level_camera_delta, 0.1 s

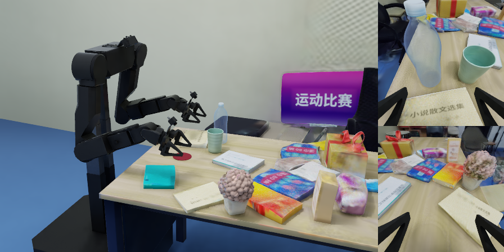R -18 663 1539, 88 36 -31, -33 0 -94, 99. L 62 687 1999, 84 44 -31, -34 0 -94, 100. Camera 820, 0 34 94, 100 0 0

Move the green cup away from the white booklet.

L483505473504507509499
